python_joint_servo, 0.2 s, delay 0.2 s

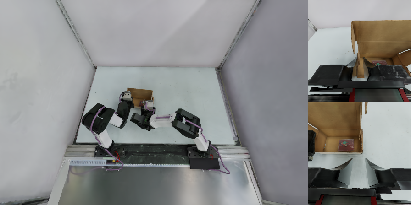R joints 69 120 76 -20 62 60, 282 51 59, 90 -12 -42, -13 -99 2, 44. L joints -24 100 19 72 -19 -2, 380 196 90, 99 -9 -13, -9 -100 -1, 20. Camera -179 2 985, 50 2 -87, 1 -100 -1
right.servo_j([1.200, 2.097, 1.328, -0.347, 1.079, 1.049])
right.gripper.move(0.044)
left.servo_j([-0.423, 1.744, 0.336, 1.260, -0.329, -0.039])
left.gripper.move(0.020)

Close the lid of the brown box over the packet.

left.servo_j([-0.418, 1.743, 0.331, 1.276, -0.323, -0.037])
